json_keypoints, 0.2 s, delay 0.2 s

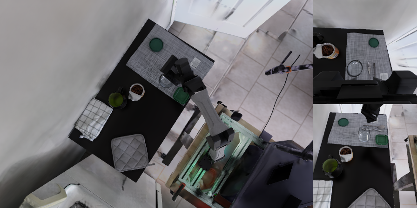R 448 -240 176, 56 -16 -81, -6 -99 15, 52. Camera 414 -2 1190, 3 -5 -100, -82 -58 0
{"arm": {"points": [380.8, -220.9, 273.8, 449.9, -204.6, 170.5, 445.6, -275.5, 181.5]}}

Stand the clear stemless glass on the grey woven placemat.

{"arm": {"points": [372.0, -217.1, 281.5, 441.0, -199.3, 178.5, 437.9, -270.0, 189.1]}}
